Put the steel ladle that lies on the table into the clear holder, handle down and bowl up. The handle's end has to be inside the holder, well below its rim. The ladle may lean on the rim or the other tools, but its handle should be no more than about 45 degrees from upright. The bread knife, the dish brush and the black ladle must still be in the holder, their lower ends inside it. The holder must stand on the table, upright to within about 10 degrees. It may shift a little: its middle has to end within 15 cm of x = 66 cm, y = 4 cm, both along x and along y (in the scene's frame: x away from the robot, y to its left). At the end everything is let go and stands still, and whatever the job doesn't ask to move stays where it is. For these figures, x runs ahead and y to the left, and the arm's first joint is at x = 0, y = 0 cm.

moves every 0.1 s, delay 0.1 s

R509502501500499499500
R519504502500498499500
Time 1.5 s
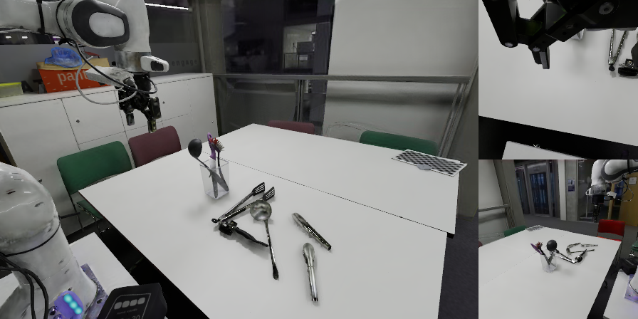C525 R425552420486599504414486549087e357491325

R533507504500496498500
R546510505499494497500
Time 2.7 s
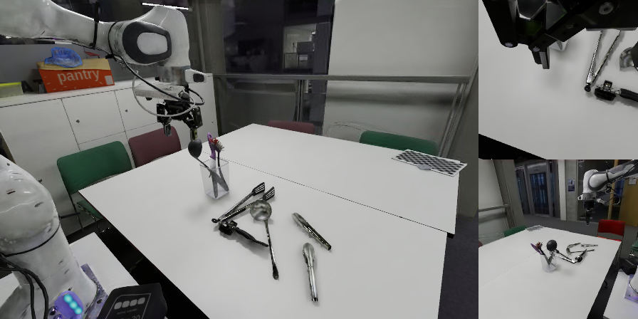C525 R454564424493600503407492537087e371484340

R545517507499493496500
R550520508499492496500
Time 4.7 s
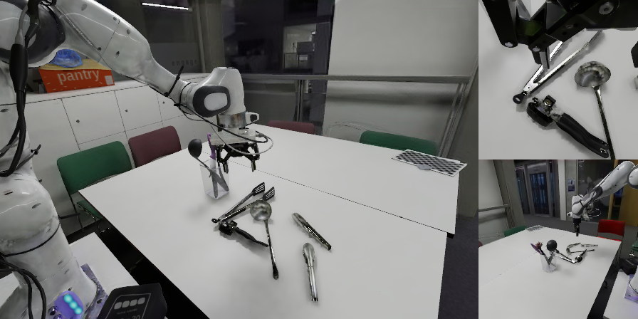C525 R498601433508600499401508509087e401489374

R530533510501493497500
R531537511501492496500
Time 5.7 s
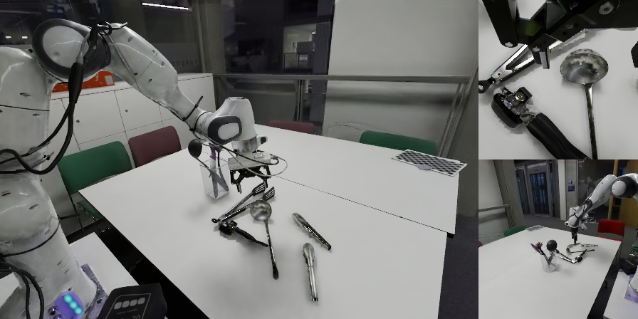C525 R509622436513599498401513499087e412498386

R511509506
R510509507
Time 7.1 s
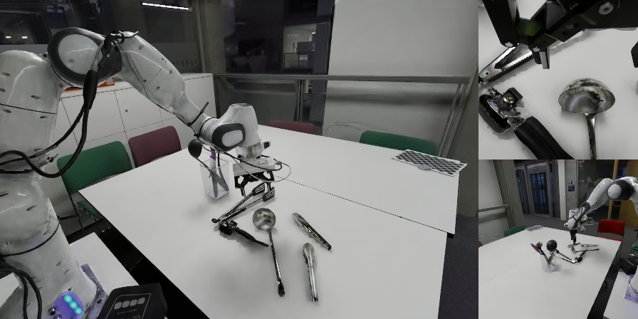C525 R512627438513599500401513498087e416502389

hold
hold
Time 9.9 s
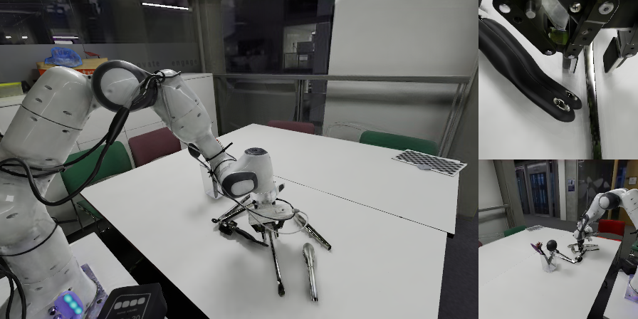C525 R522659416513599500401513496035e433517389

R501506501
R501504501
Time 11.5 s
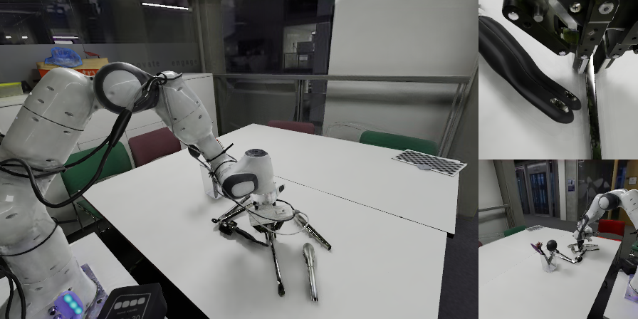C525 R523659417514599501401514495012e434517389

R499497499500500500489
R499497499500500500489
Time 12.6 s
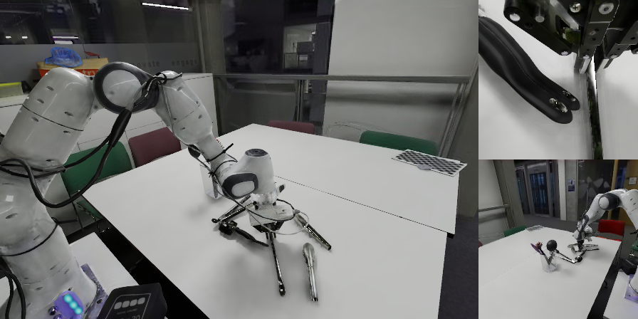C525 R523658417514599501401514495010e434517389

R492441504505497505490
R487431506508495508490
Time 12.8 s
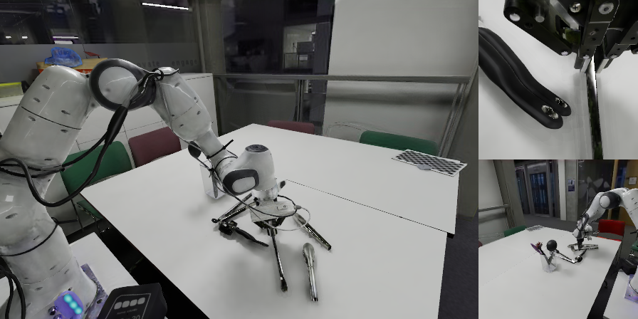C525 R524654418515599502401515495010e432515388

R482422511512494510490
R479417514515492512490
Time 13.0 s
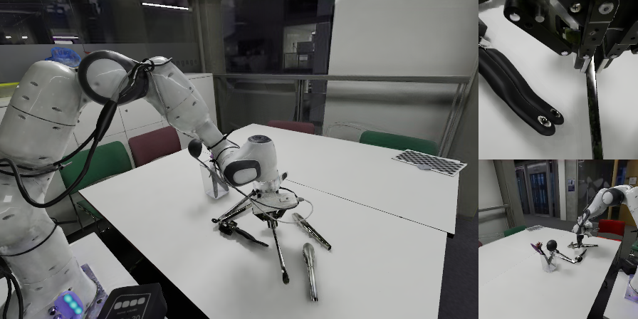C525 R524645420512599507401512494010e430510384

R475416520517491513490
R474418524518489514490
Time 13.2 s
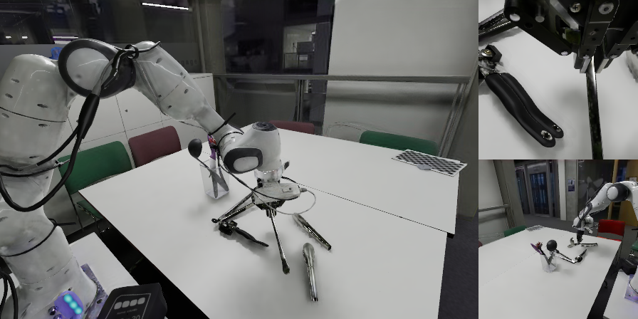C525 R523634422506599515401508491010e427505379

R474421529519489514490
R474425532520488514490
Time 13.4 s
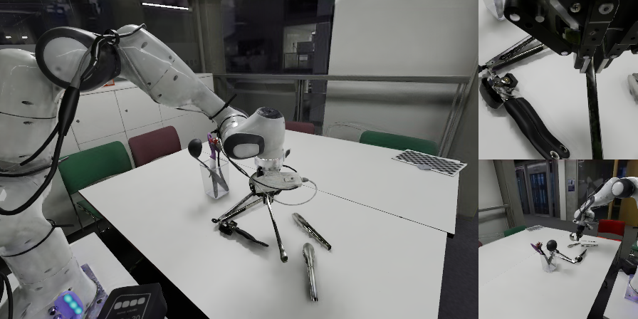C525 R520622426499597524401502487010e424501374

R474430535520488514490
R473434536521488515490
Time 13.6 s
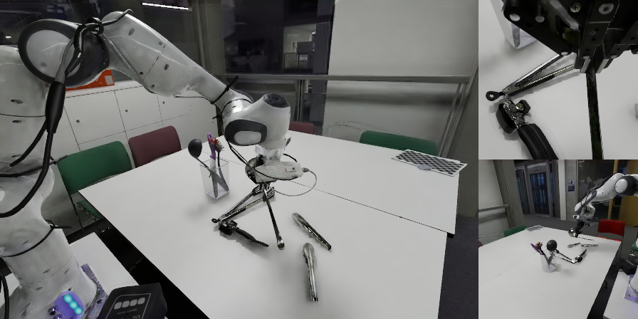C525 R517611430491594534402498481010e421498372

R473437538521488515490
R473440539521488515490
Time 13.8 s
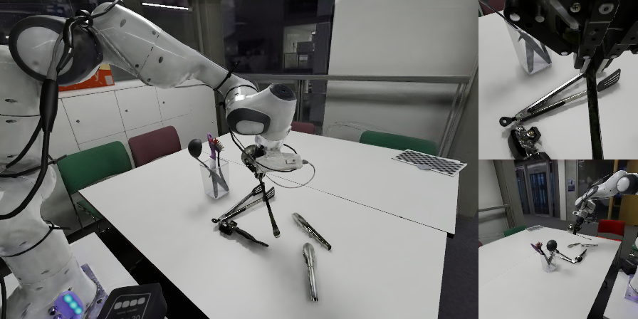C525 R513601436483588544403493475010e420497370

R473442539520487515490
R472444540520487515490
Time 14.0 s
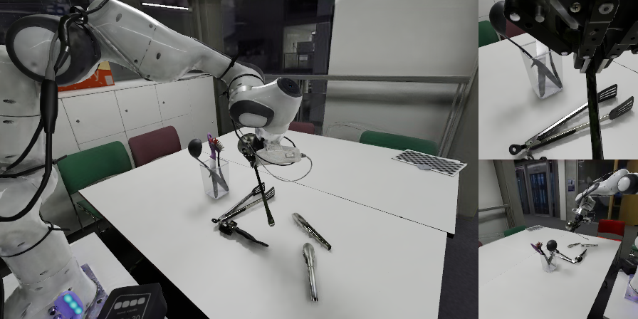C525 R509593442474582552406490469010e421497369

R473447542520487515490
R473450544521487515490
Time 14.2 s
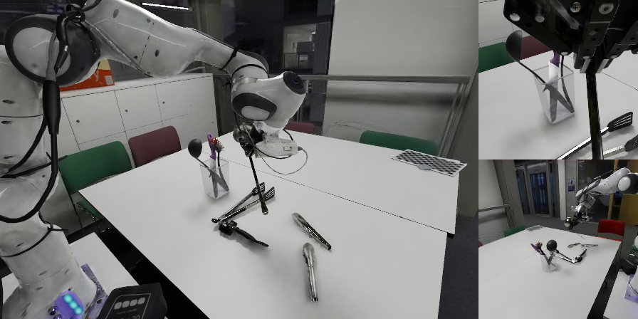C525 R505584448466574558408488462010e421497368

R472454545521487515490
R471456546521487515490
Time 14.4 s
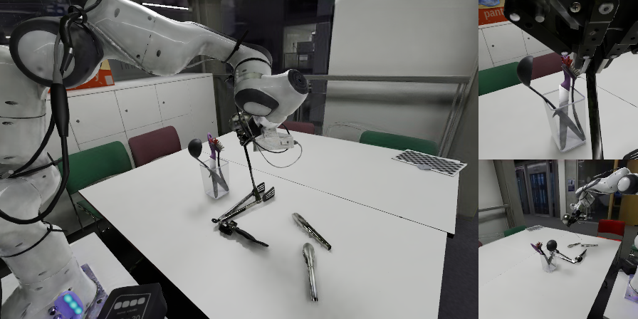C525 R500576455458564564411486456010e422498368

R469457548521487515490
R467458549520487516490
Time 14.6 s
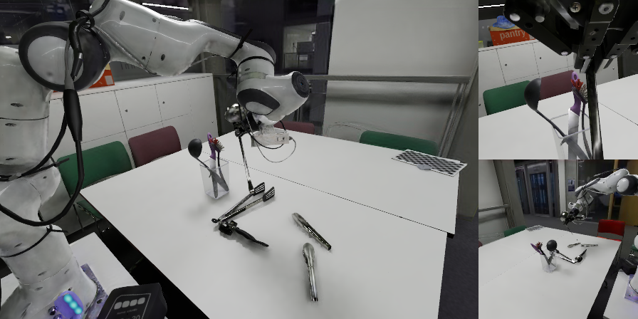C525 R496570462450554568415486449010e424500369

R468464545518488514490
R470469540516489513490
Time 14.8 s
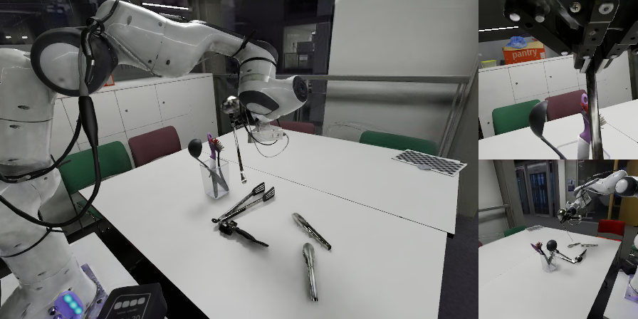C525 R491564469444543570419486443010e426501370

R472473536514489511490
R479481525510491509490
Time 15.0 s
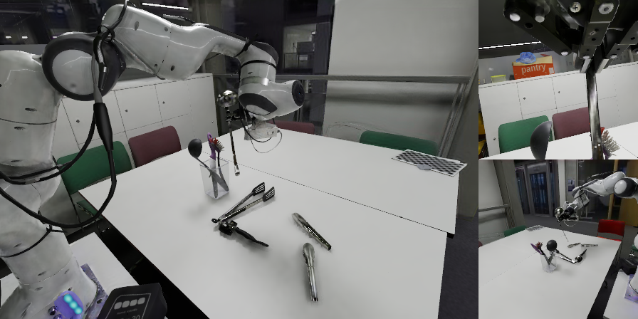C525 R486559476439534571422487439010e428503371

R478484525509492508490
R475485528509492508490
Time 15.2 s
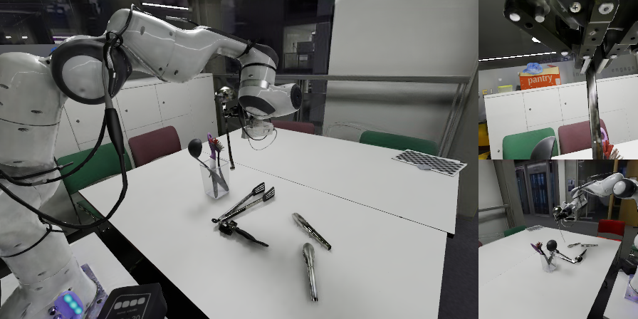C525 R483556480435527571424488436010e429504372

R470483533510491509490
R474487527508491507490
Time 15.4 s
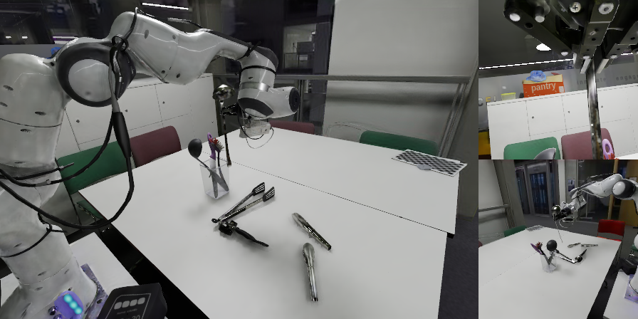C525 R480554484433522571426489434010e430505373

R472491528508491507490
R470493529508491507490
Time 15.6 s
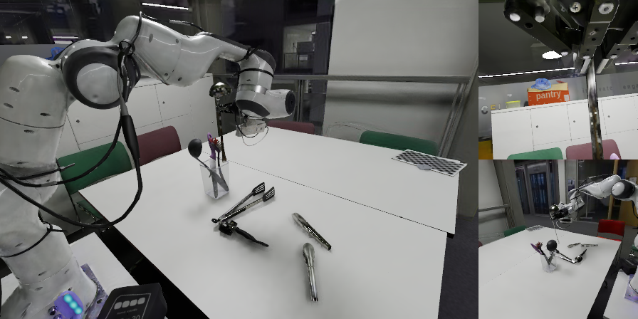C525 R476552489431516570428490431010e431507374

R472494527507492507490
R470497528507492507490
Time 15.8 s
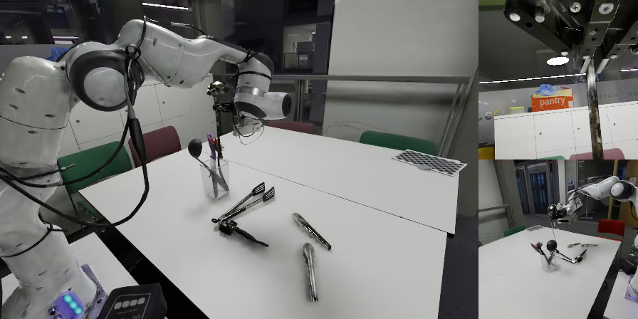C525 R473551493428511569430491429010e432508376

R472500526506493506490
R475501522505493505490
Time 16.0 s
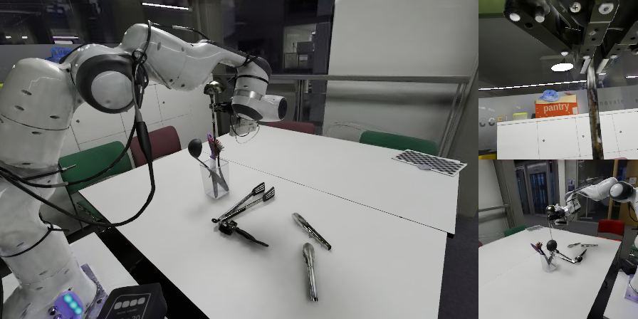C525 R469551497427507568432492427010e432509377

R479504518504494504490
R482505515503495504490
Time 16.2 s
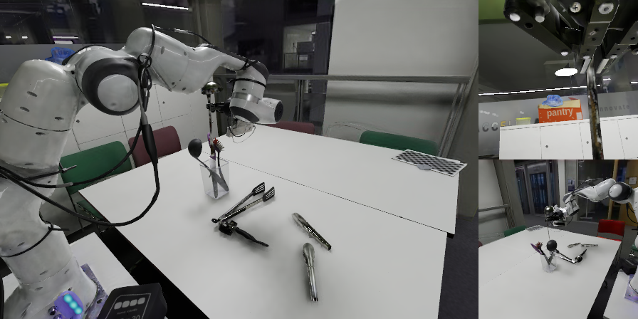C525 R465551500425504566434493425010e433510379

R485505513502496503490
R487505511501496503490
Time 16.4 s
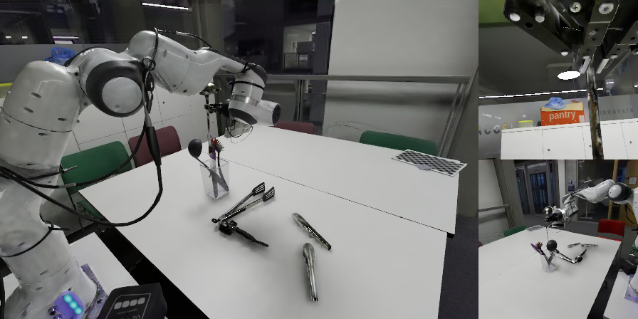C525 R463552501424501565435494425010e433511380

R488505510500497502490
R489505509499497501490
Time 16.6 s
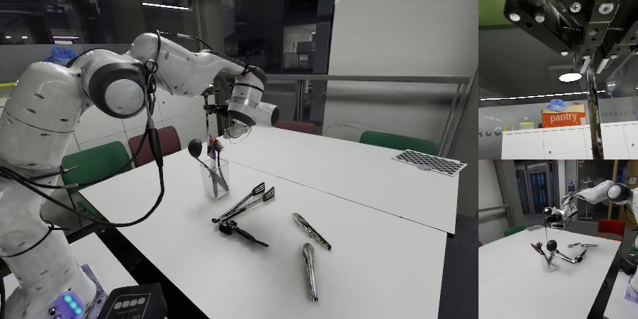C525 R462553502424500565435494424010e434512380

R489506509
R490506509
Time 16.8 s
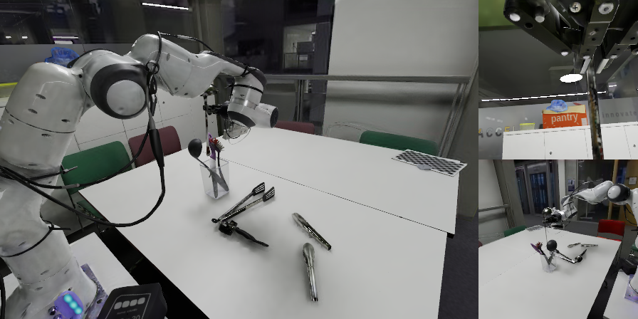C525 R461553503424499564436494424010e434512381

R490507509
R490508509
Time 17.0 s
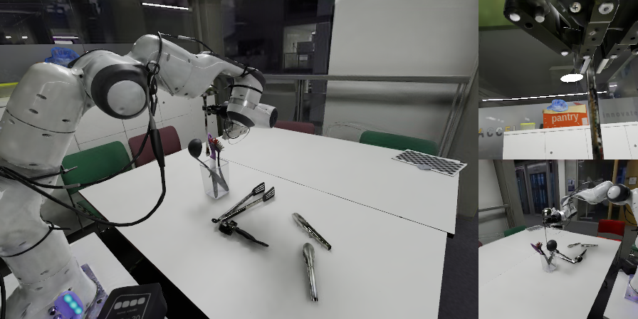C525 R461554504423499564436494423010e434512381

R491507507
R492506506
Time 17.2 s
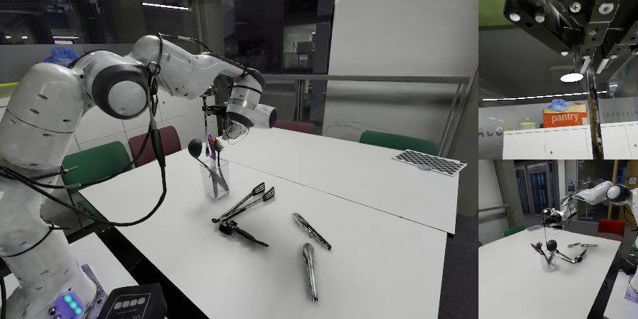C525 R460554504423500564436494423010e434512382

R493504505
R493503504
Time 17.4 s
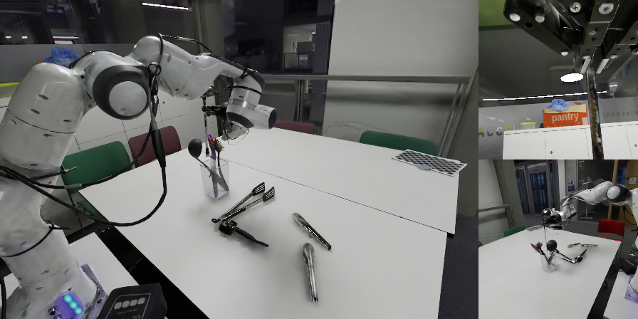C525 R460555505423499564436494423010e434513382

R493503504
R494503504
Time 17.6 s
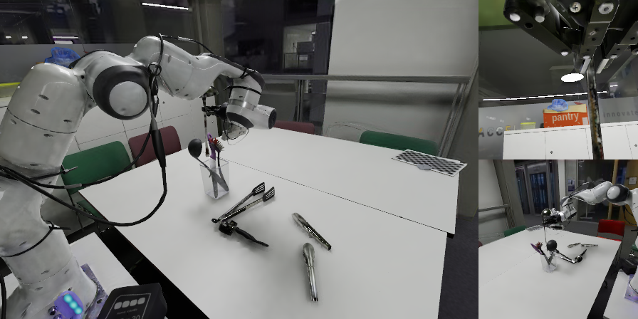C525 R460555505423499564436494423010e434513382

R496503503
R499502501
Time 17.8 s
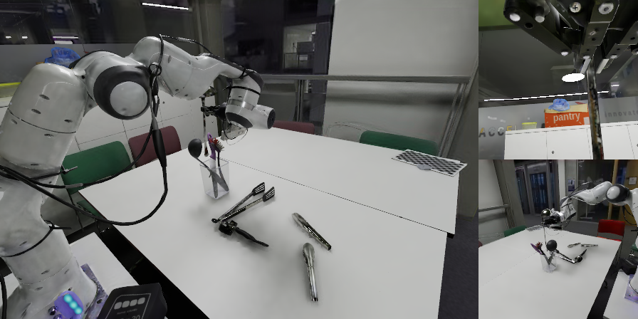C525 R458555506423499563437494423010e434513382

R502501499
R503500499
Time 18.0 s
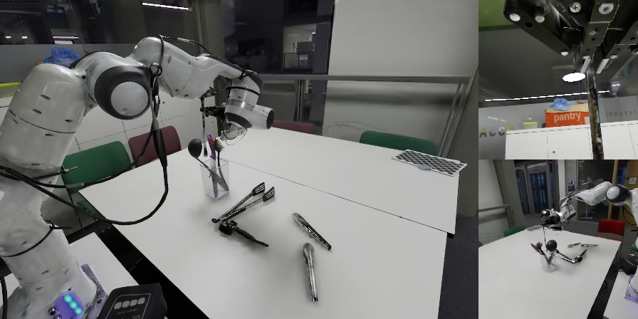C525 R458556506422499563437494422010e433513383

R502499499
hold
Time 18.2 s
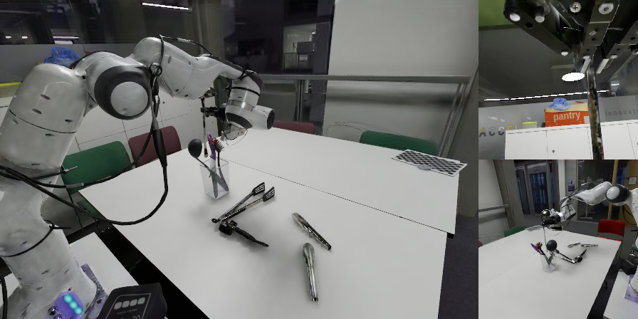C525 R458556506423500563437493423010e434513383

hold
hold
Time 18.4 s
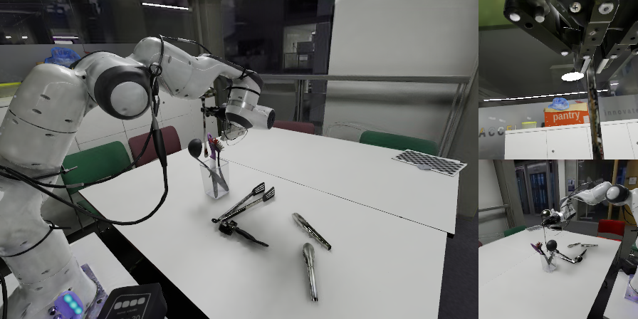C525 R459556506423500563437493423010e434513383

hold
hold
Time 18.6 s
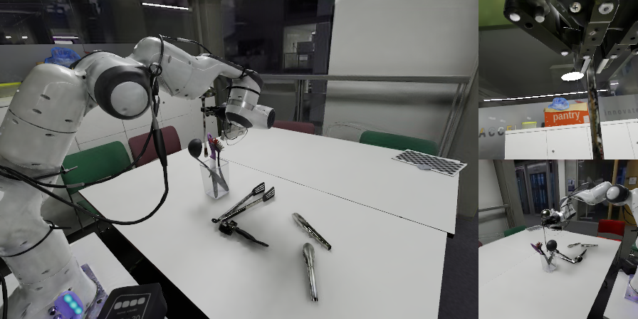C525 R458556506423500563437493423010e433513383

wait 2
R500506498
R500511498
R499521499499500499490
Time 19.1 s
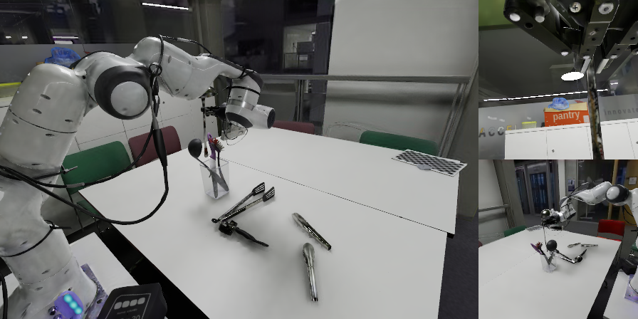C525 R459556506423500563437492423010e434513383

R497529500
R495538502499500498490
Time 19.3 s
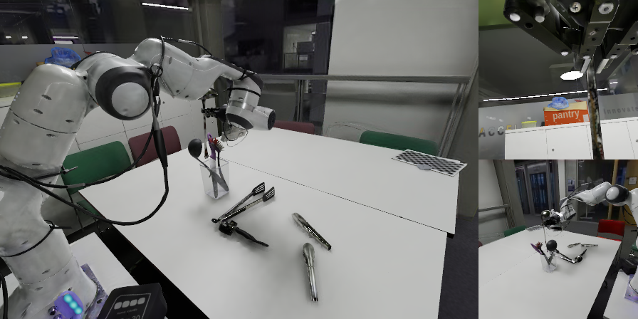C525 R459558506423500563437491423010e434514383

R493545504499500497490
R492550506498501496490
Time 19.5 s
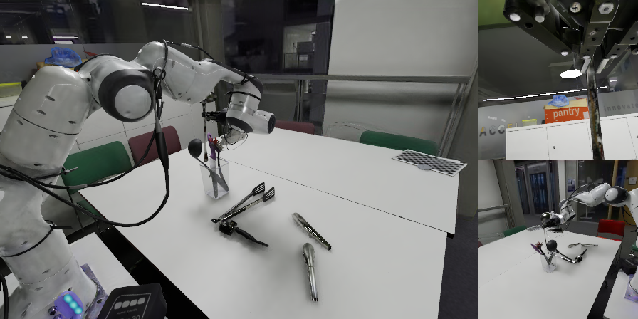C525 R458563506422501563437490423010e435515384

R491552506497501495490
R491551506496501494490
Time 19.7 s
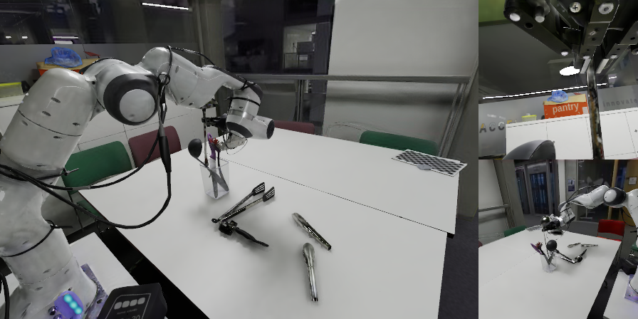C525 R458570507422503563437489423010e436517386

R491550505496500493490
R492550505495500493490
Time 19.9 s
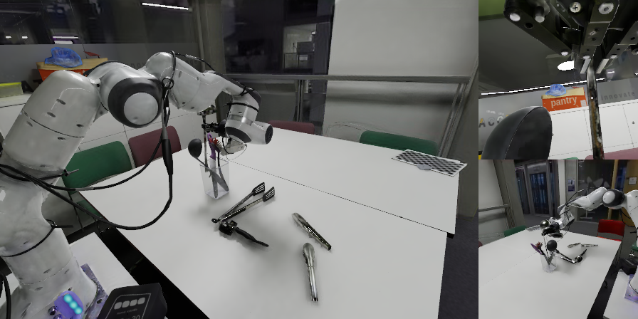C525 R456577508423506563437488424010e436519387

R493549505494501492490
R495536503496501494490
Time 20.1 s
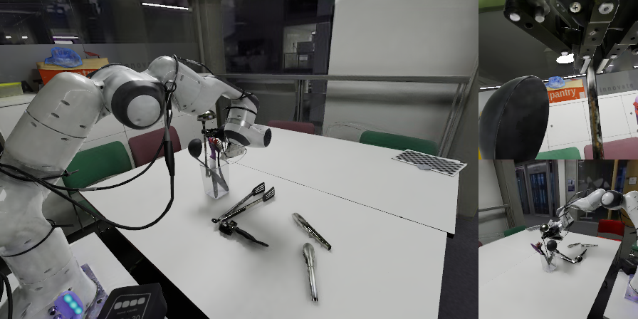C525 R455584509423510563437486424010e436521389

R495533503496500494490
R496530501497500493490
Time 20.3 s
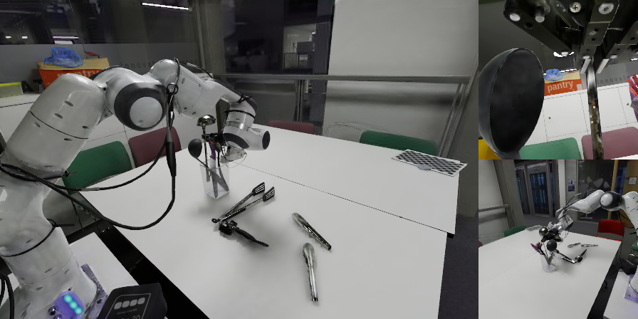C525 R455589510423514563436485425010e436522390

R497530501496500493490
R497524501498500494490
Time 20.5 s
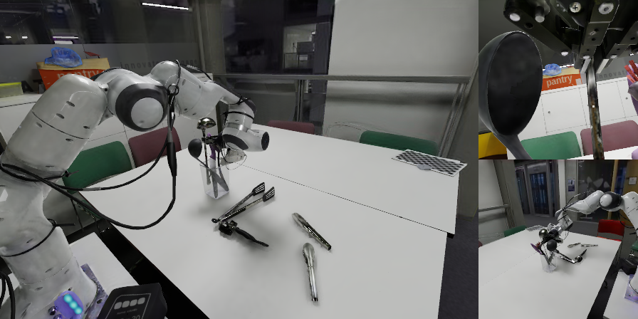C525 R454593510424517562436484425010e436522391

R497522501498500495490
R498520500498500495490
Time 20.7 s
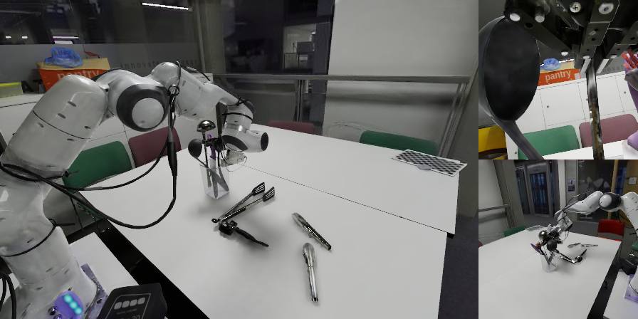C525 R454596511424519562435484425010e436523392

R498519500498500495490
R498517500499500496490
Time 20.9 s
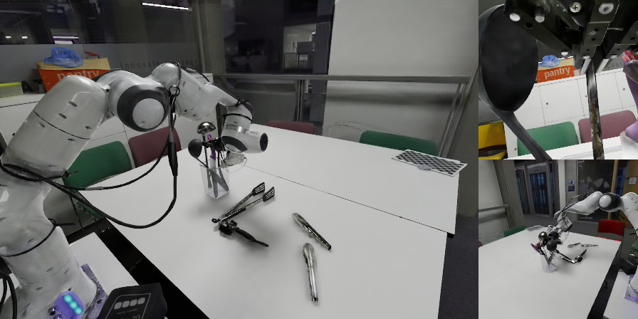C525 R454598511424521562435484426010e436523393

R498514500499500496490
R498514499499500496490
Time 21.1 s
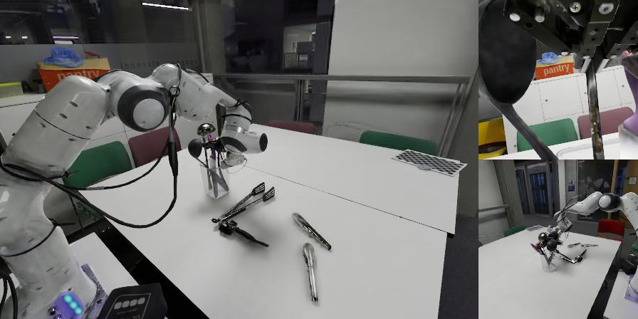C525 R454600511424523561435483426010e436524393

R499515499499500496490
R498515499499500496490
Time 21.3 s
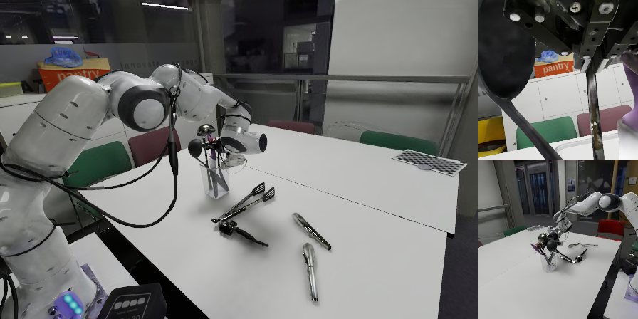C525 R454601511425524561435483426010e436524393

R498512499499500497490
R498509499
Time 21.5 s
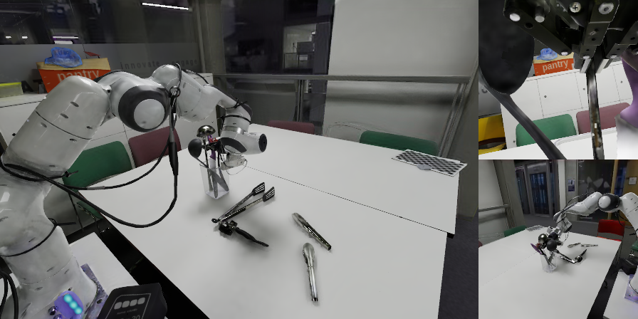C525 R454602512425525561434483426010e436524394

R499507499
R499506498
